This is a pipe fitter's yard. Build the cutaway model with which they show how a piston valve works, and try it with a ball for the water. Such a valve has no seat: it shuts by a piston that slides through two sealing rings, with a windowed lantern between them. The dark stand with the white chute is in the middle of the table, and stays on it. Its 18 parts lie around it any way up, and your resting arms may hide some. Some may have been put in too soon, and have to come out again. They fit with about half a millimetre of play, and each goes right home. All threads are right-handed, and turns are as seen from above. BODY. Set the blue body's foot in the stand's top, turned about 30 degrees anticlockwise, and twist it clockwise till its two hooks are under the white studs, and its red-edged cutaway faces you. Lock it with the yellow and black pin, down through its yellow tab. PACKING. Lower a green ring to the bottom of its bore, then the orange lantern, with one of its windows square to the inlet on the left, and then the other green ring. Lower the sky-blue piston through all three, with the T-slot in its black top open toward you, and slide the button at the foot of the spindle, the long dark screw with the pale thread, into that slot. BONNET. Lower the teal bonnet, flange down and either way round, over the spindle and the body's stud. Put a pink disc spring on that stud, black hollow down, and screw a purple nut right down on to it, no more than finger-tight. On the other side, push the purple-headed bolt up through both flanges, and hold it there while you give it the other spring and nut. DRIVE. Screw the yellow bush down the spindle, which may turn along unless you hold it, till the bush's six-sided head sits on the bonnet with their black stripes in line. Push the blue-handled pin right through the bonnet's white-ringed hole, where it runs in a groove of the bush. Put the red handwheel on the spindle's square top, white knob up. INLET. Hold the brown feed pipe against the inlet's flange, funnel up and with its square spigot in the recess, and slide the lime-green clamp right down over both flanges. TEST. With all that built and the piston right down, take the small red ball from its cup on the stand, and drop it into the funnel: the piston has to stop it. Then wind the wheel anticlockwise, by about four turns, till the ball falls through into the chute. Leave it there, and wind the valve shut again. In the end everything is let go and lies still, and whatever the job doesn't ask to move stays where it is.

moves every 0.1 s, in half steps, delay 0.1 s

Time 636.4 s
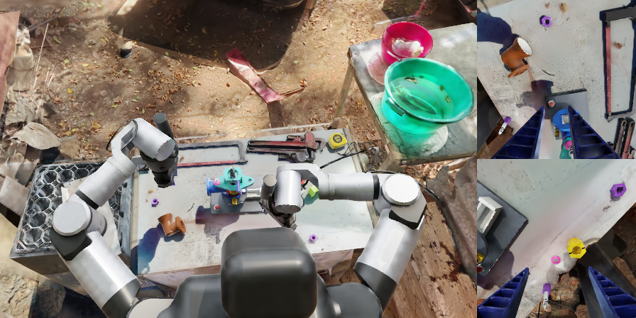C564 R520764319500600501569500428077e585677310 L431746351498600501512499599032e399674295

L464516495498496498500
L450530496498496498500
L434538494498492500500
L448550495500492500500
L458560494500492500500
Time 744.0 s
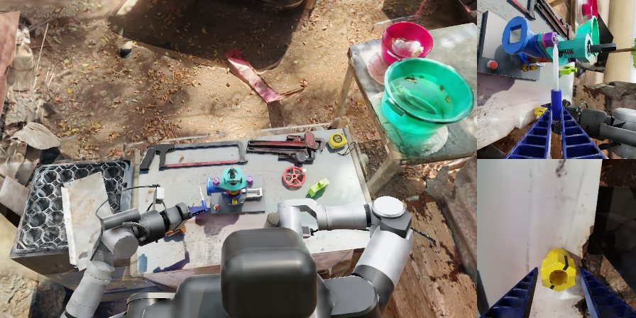C564 R522794306500600500512500401054e589704302 L463744326573548548548413514013e386721235

R500500500500500500470
R500500500500500500482
R500500500500500500487
R500500500500500500487
R500500500500500500487
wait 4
R500476500
R500452500
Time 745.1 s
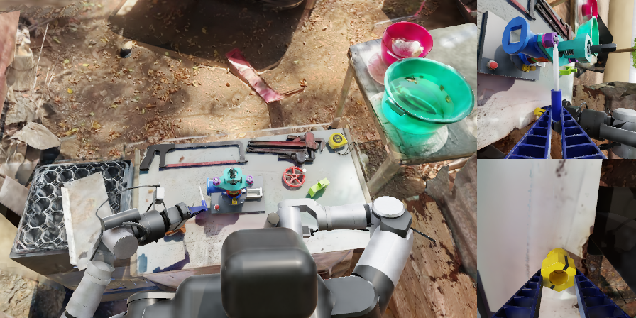C564 R522792305500600499511499401038e589702303 L463744326573548548548413514013e386721235

R495418512
R493400515
R486392523
R484392525504502500490e493460515
R481390528e489460515
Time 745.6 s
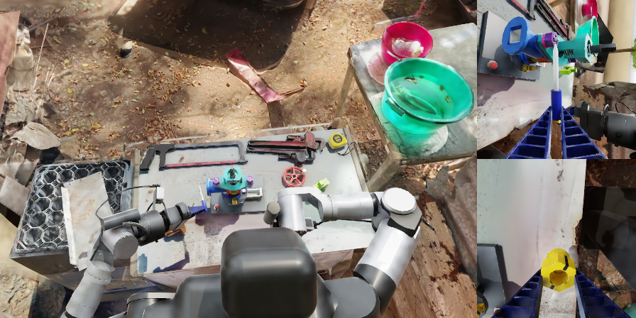C564 R520769308501600499510499401038e588692306 L463744326573548548548413514013e386721235

R480390524
R482390526502502502490
R484390527
R485390529504504500490
R483390529
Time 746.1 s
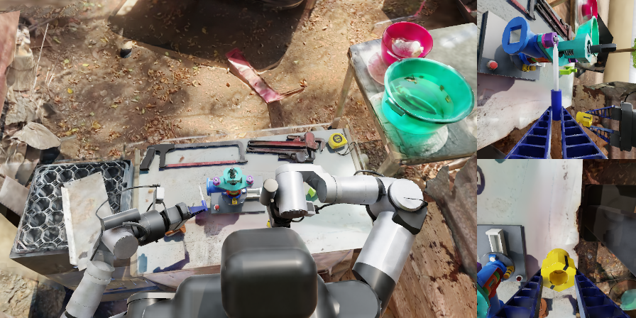C564 R516742313500600499509499400038e584679310 L463744326573548548548413514013e386721235

R477392530e474418504
R475394532502502502490e472414500
R470422546504506500490
R465450551
R464466549
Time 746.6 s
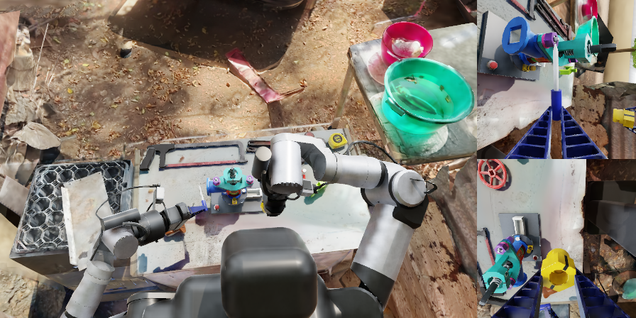C564 R509720322500600500507500400038e575664312 L463744326573548548548413514013e386721235

R461478555e453464504
R457490558500504500490e452464502
R459496559
R457498558
R457496558
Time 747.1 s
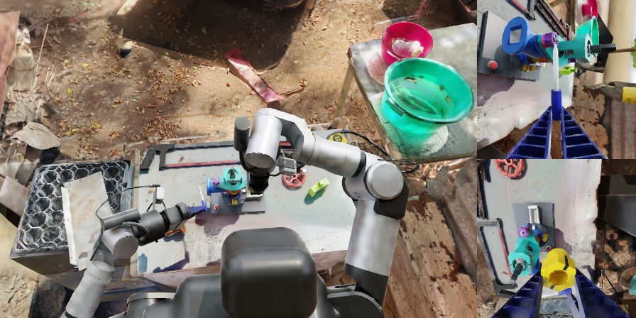C564 R498718336500600500506500400038e561660314 L463744326573548548548413514013e386721235

R457496558e434486500
R461496555500504500490e434484496
R468494549
R473496538
R477496530
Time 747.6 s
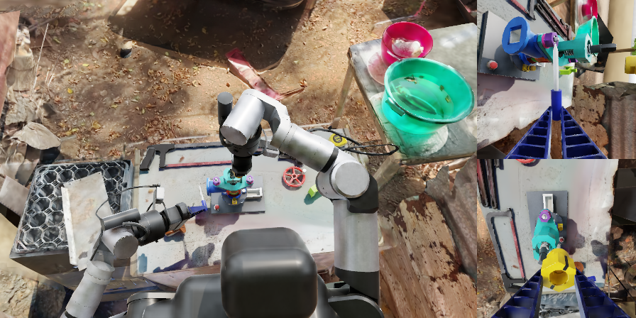C564 R488718349500600500505500400038e545659314 L463744326573548548548413514013e386721235

R482496524
R491496515
R495502510
R495506508
R493508505
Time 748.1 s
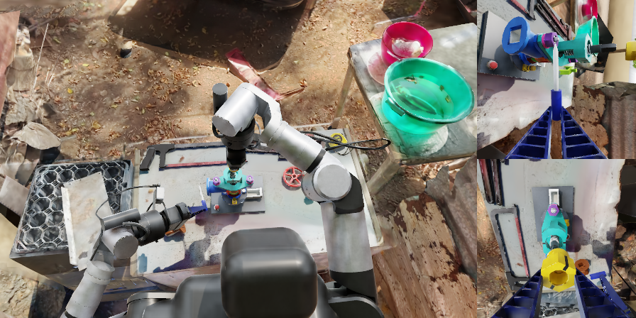C564 R485719353500600500504500400038e538660313 L463744326573548548548413514013e386721235

R495508508
R495508508500502500490
R495508506
R495508506
R498506504
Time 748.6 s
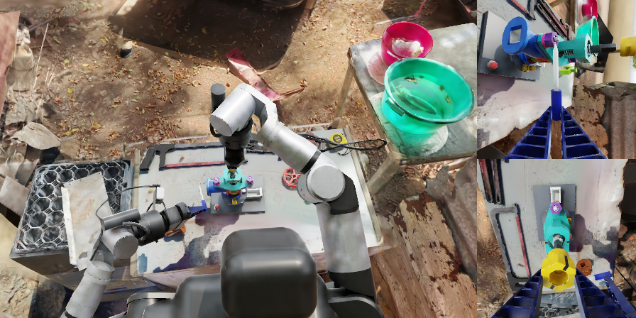C564 R484721354500600500503500400038e535661313 L463744326573548548548413514013e386721235

hold
Re502490498
Re502490498
R504496504
hold
